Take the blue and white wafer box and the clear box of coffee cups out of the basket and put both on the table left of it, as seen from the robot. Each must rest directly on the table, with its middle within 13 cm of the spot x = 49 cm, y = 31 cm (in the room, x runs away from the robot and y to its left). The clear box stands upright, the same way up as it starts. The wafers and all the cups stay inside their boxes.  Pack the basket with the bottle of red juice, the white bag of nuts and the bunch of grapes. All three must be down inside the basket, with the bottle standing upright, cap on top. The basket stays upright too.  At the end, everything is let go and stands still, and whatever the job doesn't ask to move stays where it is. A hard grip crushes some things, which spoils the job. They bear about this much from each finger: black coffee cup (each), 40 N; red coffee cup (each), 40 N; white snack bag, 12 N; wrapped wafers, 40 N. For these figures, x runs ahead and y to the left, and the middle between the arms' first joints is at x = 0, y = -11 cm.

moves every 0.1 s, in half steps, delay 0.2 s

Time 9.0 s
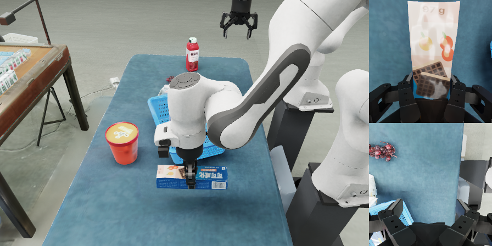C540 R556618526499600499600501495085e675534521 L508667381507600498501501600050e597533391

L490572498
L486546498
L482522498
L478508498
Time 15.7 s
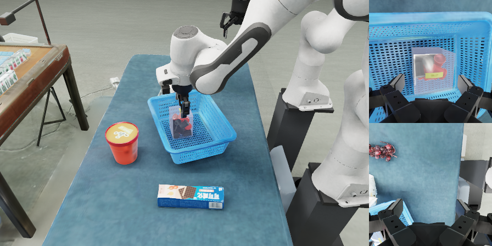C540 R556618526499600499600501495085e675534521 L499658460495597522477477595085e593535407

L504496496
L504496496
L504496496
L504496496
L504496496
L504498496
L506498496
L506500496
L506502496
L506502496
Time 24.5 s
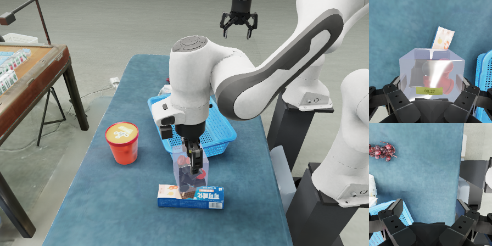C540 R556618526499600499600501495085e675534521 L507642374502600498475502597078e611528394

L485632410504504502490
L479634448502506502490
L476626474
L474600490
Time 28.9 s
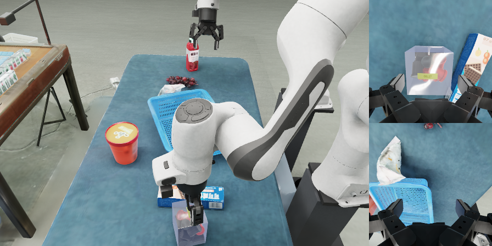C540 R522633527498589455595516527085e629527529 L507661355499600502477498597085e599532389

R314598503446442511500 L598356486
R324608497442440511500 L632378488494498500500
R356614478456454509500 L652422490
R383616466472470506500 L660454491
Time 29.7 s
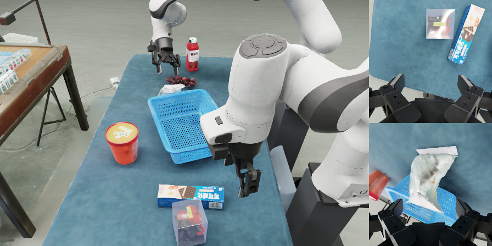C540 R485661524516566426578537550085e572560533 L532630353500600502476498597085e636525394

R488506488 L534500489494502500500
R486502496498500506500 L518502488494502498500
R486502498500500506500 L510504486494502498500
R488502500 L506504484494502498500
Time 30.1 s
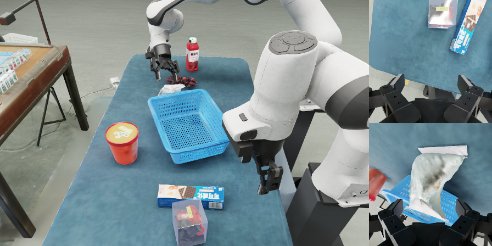C540 R484665518519564425577538552085e569564532 L543628354499600502476497597085e648527397

R488502500 L504504484494502498500
R488504500 L504504484494502498500
R490502498 L502504486
R492502498 L502504490
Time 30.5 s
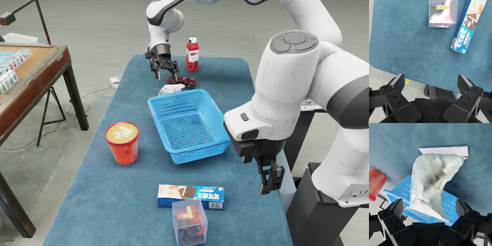C540 R483665518518564426576539552085e569564532 L544628353499600502476498597085e648527397

R496504498 L500504492
R498504498 L498502496
R498504498 L496502498
L496502500
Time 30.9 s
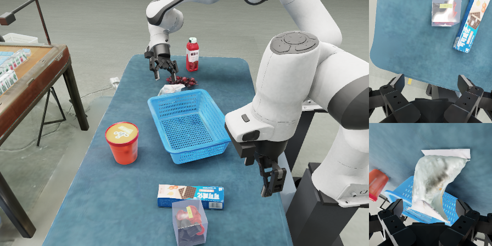C540 R482665518517564425576540552085e569564532 L545629352500600500477500597085e648527397

L494502500
L496502500
L496502500
hold
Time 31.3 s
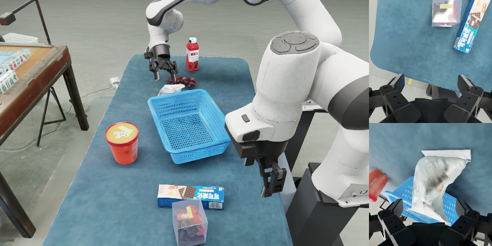C540 R482666518517564425576540552085e569565532 L544629352500600500477500597085e648527397

hold
R506506488
R510514476
R511522466
R515528460
R519528462
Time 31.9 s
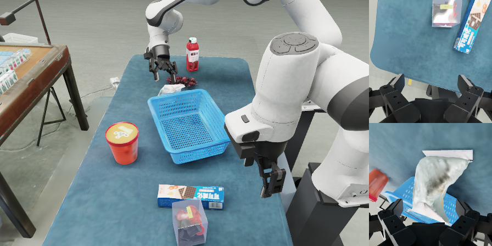C540 R482667516517565426575540552085e569565532 L544629352500600500477500597085e648527397

R519526468
R520522474
R518518480
R518516482
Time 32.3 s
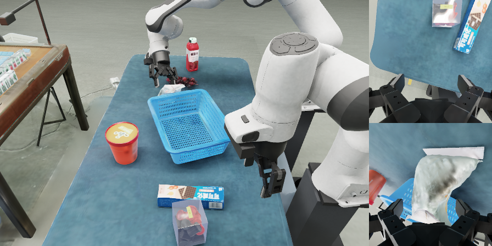C540 R482670511518565426575540552085e568566530 L544629352500600500477500597085e648527397

R518516482
R518516480
R518516480
R516512486
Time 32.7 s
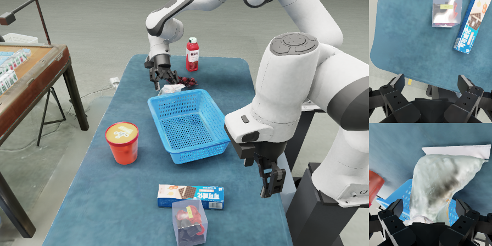C540 R483673508517565426576540552085e568566529 L544629352500600500476500597085e648527397

R514506492
R512502496
R512500498
R512502498
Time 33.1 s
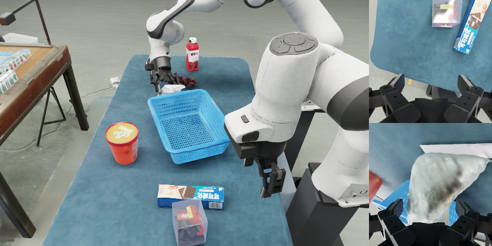C540 R484675506518565426576539552085e568566528 L544629352500600500477500597085e648527397

R512500498
R510498498
R506494498
R504490498
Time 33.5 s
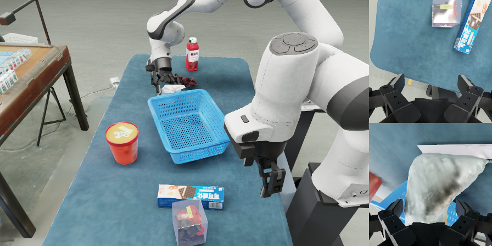C540 R485676506517564426576540552085e568566528 L544629352500600500477500597085e648527397

R502488500
R502492500
R500496500
hold
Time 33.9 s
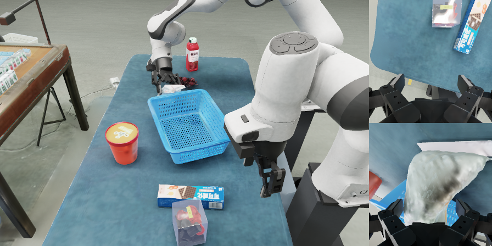C540 R485676506517564425576540552085e568565528 L544629352500600500477500597085e648527397

R500504500
R500504500
R500504500
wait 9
R498502502500498500486
R498502502500498500486
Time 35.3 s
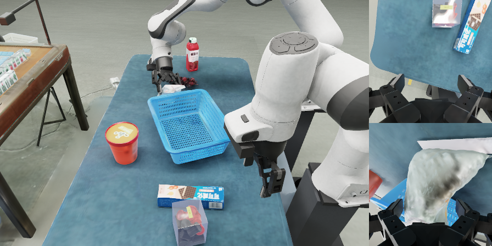C540 R485675506517564425576540552085e569564528 L544629352500600500477500597085e648527397

R498502502500498500489
hold
hold
hold
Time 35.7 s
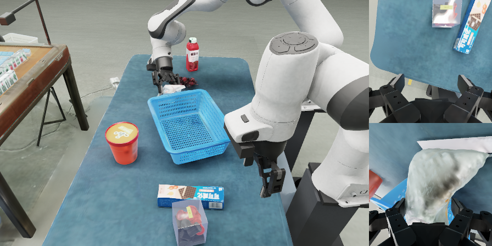C540 R485675506517564425576540552071e569564528 L544629352500600500477500597085e648527397

hold
hold
hold
hold
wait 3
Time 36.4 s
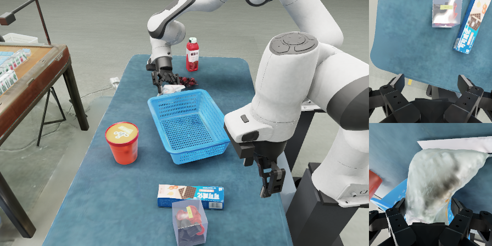C540 R485675506517565426575540552070e569565528 L544629352500600500477500597085e648527397

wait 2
R502484502
R502468502
R502428500
R504388498
R510342484
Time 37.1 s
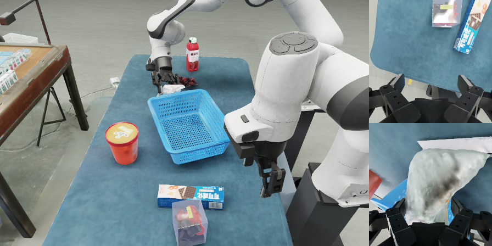C540 R485675506518565426575540553070e568565528 L544629352500600500477500597085e648527397

R518306474
R539322433
R562354395
R588410355500504496500
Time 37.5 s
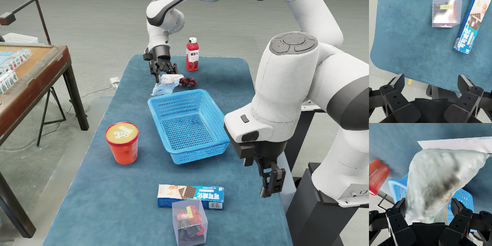C540 R483661506518564426574541553070e572560528 L544629352500600500477500597085e648527397

R605454330500504494500
R609482324502508496500
R609488326500510498500
R607488332500512498500
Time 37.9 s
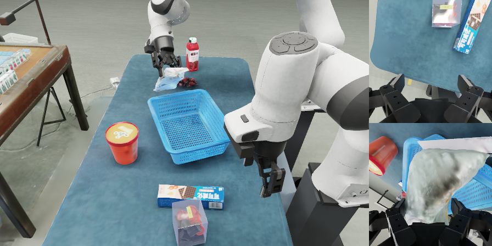C540 R490645486520564426573541555070e582547522 L544629352500600500476500597085e648527397

R605486340500512500500
R602498346500512500500
R600510350502512500500
R592540366502512500500
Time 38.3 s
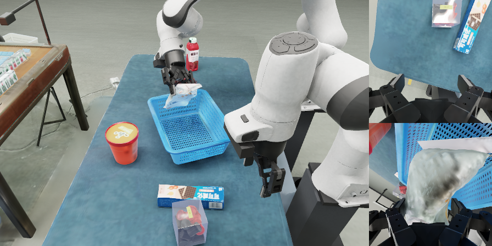C540 R502647459520564426573540555070e589542515 L544629352500600500476500597085e648527397

R586566381502512498500
R567586417502510498500
R547602447500508500500
R524596480500508502500
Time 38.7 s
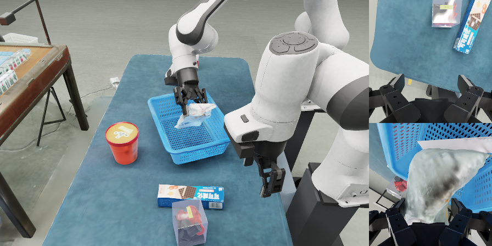C540 R514654437519564426574540554070e592541509 L544629352500600500476500597085e648527397

R510586496500508502500
R504562504500506502500
R500538500500506502500
R496518496498506504500
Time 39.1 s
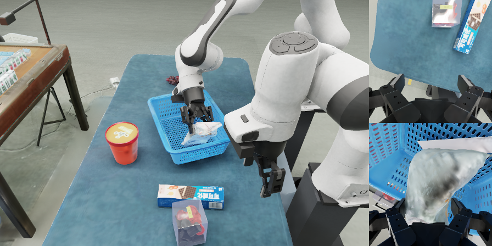C540 R519669433519565426575539553070e587545505 L544629352500600500476500597085e648527397

R494508494498506504500
R494500494498506504500
R496500496500504504500
R496500496
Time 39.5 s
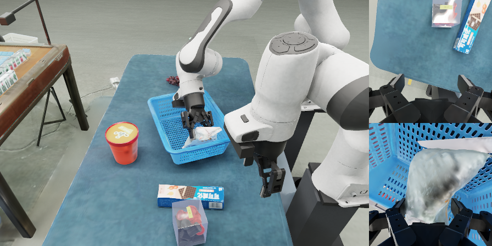C540 R519674433519564426576539553070e585548504 L544629352500600500476500597085e648527397

hold
hold
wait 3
R504500502
R506500504
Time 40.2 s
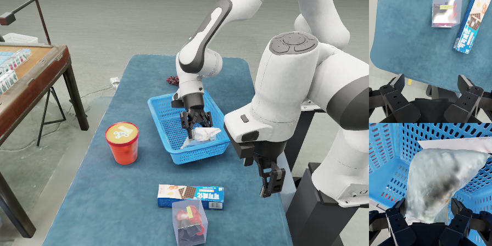C540 R518674432517565426576540552070e585548504 L544629352500600500476500597085e648527397

R508500504
R508500504
R508500504500500498515
R508498504500500498515
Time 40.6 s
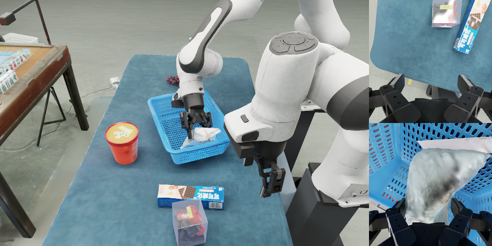C540 R517674432516564425576540551070e585548504 L544629352500600500476500597085e648527397

R506498504500500500511
R502492502
R494478514
R492466526
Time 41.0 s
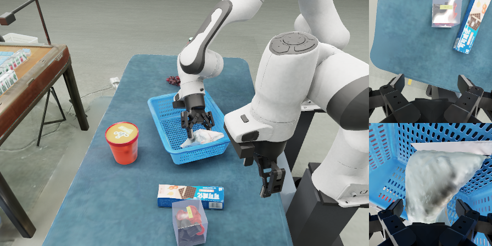C540 R519675433517565426576540551085e585548504 L544629352500600500476500597085e648527397

R487440556
R485420582
R484404618
R482396642
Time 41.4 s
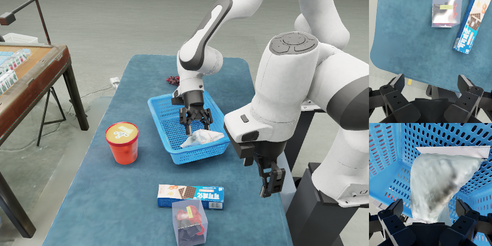C540 R517673435515565425576541551085e586547505 L544629352500600500476500597085e648527397

R485410664512490500500
R485428674524482506500
R487454676534476509500
R487472672538474511500
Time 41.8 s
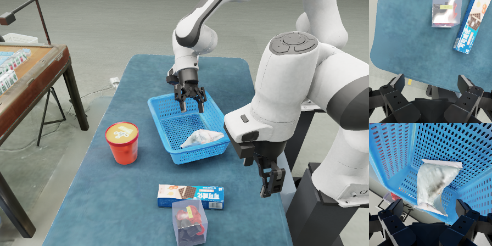C540 R511660458514567427573543554085e592540513 L544629352500600500476500597085e648527397

R483484670540472513500
R477490672540470515500
R471494676540468515500
R467496681540468517500
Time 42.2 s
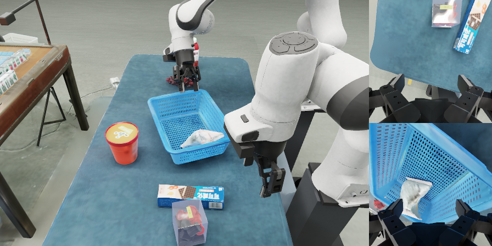C540 R508656485515581444562537570085e596537519 L544629352500600500476500597085e648527397

R465496683542468517500
R461496683542470519500
R459500683542470521500
R459506683544468521500
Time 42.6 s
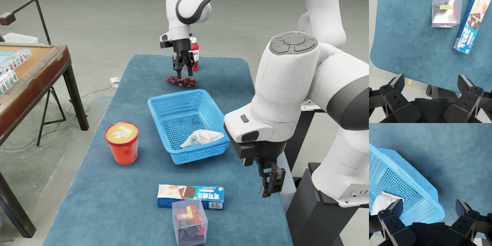C540 R505656509514591461548528583085e597536522 L544629352500600500476500597085e648527397

R461524681546466523500
R461542677550464523500
R468574645536474515500
R478600614524484508500
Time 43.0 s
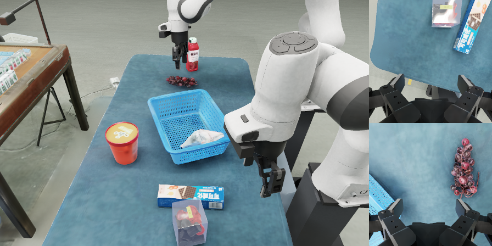C540 R498657539505599487530511595085e596537525 L544629352500600500476500597085e648527397

R485606574512492502500
R487604548508494498500
R488578526506496498500
R484554510
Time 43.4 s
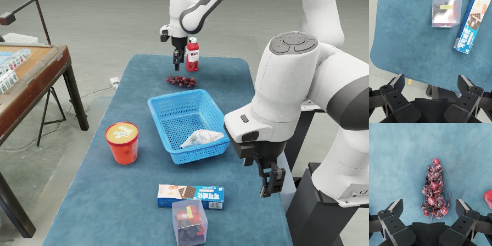C540 R497668555500600498522502598085e591540527 L544629352500600500476500597085e648527397

R480528504
R480512504
R480504506
R482502508
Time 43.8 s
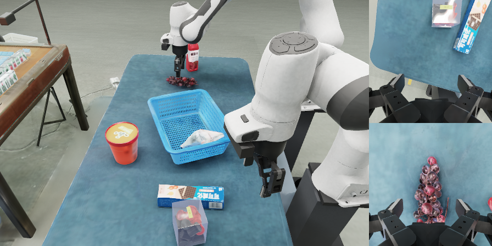C540 R497677557501600500520500598085e586544527 L544629352500600500476500597085e648527397

R482504508
R484504508
R486506508
R490506506
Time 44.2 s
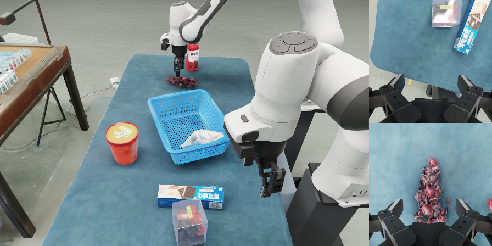C540 R497677557500600500520500598085e586544527 L544629352500600500476500597085e648527397

R494506502
hold
hold
R502498498
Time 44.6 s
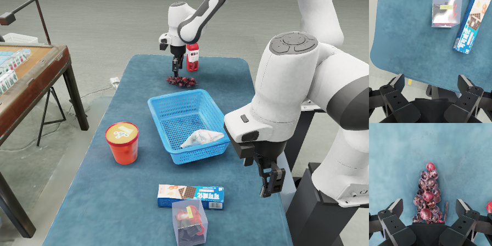C540 R495677558500600500520500598085e585545528 L544629352500600500476500597085e648527397

R504496498
R504496500
R504496500
R504496500
R504496498
R504496498
R504496498
R504496498
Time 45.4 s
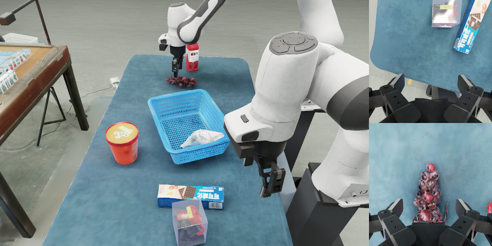C540 R494678558500600500520500598085e584546528 L544629352500600500476500597085e648527397

R502496500
R502496500
R502496500
hold
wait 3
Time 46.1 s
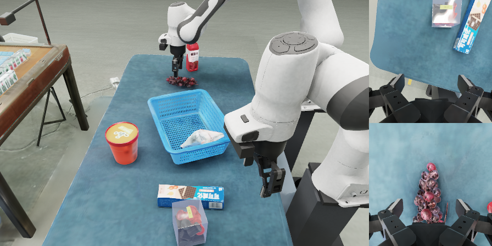C540 R494677558500600500520500598085e584546528 L544629352500600500476500597085e648527397

hold
R500516498500496500493
R500530498500492500493
R498548496500492500500
R496564496500492500500
R492568500500494502500
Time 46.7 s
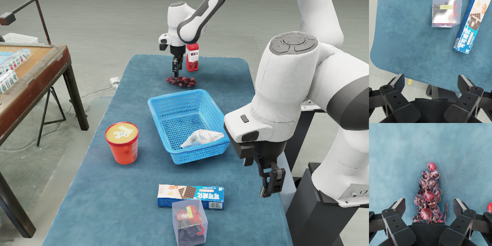C540 R495677557501600500519500598078e585546528 L544629352500600500476500597085e648527397

R488564502
R484556504
R482546504
R480532504
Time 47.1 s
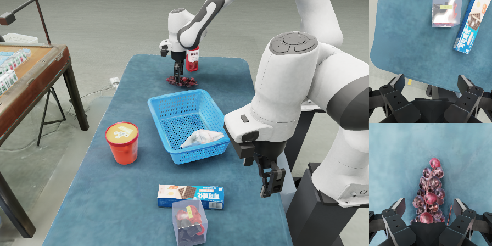C540 R496685556503600499516501599078e581548528 L544629352500600500476500597085e648527397

R480524504
R478518504502500506500
R478516504502500506500
R478516504
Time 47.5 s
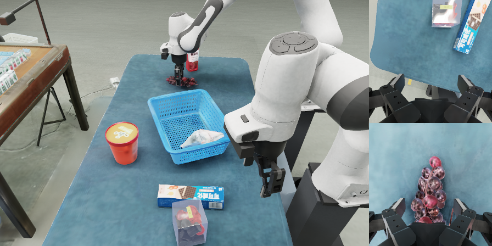C540 R497688556503600499516501599078e580550529 L544629352500600500476500597085e648527397

R480516504
R484516504502500504460
R488512502502500502460
R492508502502500500460
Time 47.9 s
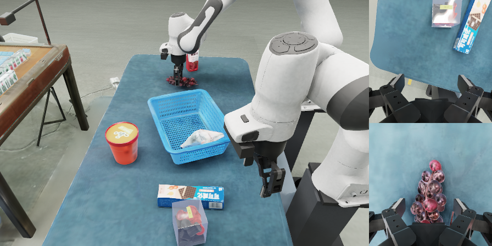C540 R495689557501600499516500599076e579551529 L544629352500600500476500597085e648527397

R496502500500500500460
R498498500500500500460
R502496500500500500468
R504498500500500500470
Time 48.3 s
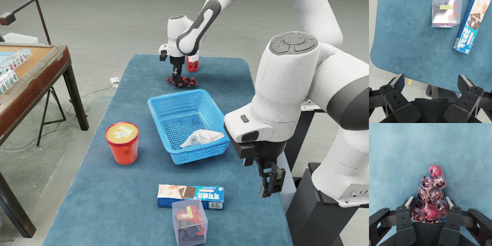C540 R494690557500600500515500599046e578552529 L544629352500600500476500597085e648527397

R504498500500500500471
R504498500500500500471
R504498500
R504498500
R504498500
R504498500
R504498498
R504498498
R504498498
R504498498
R504498498
R504498498
R502496498
R502496498
R502496498
R502496500
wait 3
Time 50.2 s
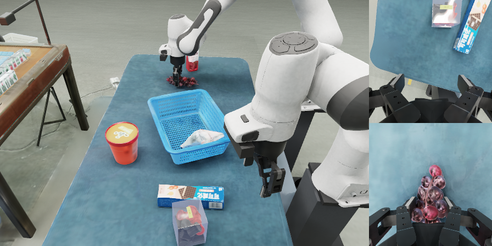C540 R494690557500600500516500599044e578552529 L544629352500600500476500597085e648527397

hold
R500482500
R500464500
R500424494
R504390486
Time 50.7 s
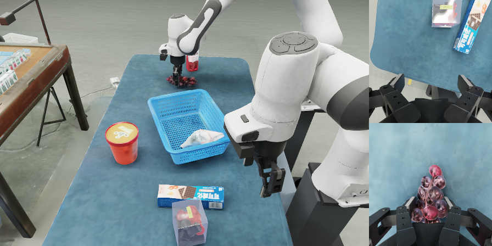C540 R494690557500600500516500599044e578552529 L544629352500600500476500597085e648527397

R513364450500498496490
R519350418
R526368376502490494490
R532392347502482494490
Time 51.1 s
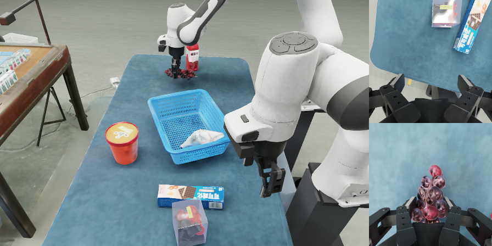C540 R492678555498600499514501599044e584546528 L544629352500600500476500597085e648527397

R535430329502476494490
R535456323504474494490
R533480323504476494490
R531492327504478494490
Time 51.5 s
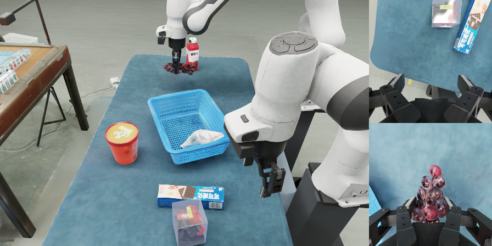C540 R493659534498600498505502600044e596537523 L544629352500600500477500597085e648527397

R527498330504480494490
R523500332504480496490
R521506334506478496490
R515512334506478496490
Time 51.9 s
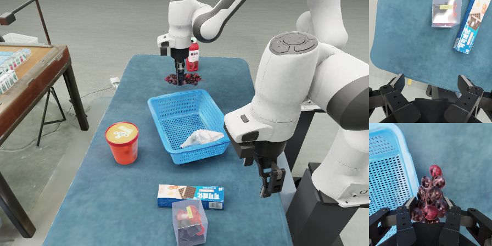C540 R498657502498600498488502599044e600535516 L544629352500600500477500597085e648527397

R509540342506478496490
R500570348504478496490
R488610382504486496490
R479640412504496498490
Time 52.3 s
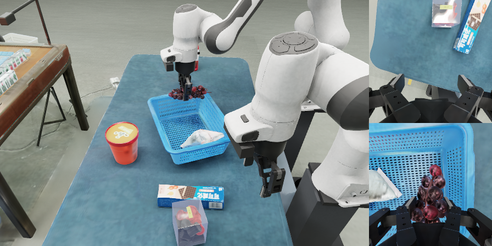C540 R503658476499600498474502597044e600536510 L544629352500600500477500597085e648527397

R471644452
R470636476504504500490
R468608491504504500490
R468580495504504500490
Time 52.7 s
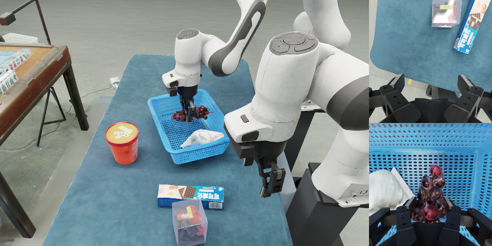C540 R505672463500600498468502595044e593542504 L544629352500600500477500597085e648527397

R470556494504506502490
R470540496504506502490
R472528496504504502490
R474520498
